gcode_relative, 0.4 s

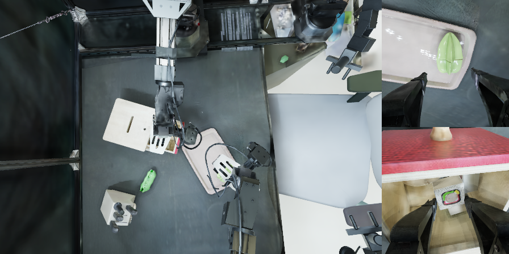R 112 -69 59, 20 10 -97, 28 95 16, 35. L -121 80 91, 0 -2 -100, -68 74 -2, 61. Camera -1 -1 810, -1 -12 -99, -100 7 0

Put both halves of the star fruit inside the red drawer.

T1 G91 G1 X0.2 Y0.0 Z0.7 A0.0 B0.0 C0.0 S25.8
T2 G91 G1 X-0.1 Y3.9 Z-38.1 A0.1 B0.1 C-0.9 S61.7
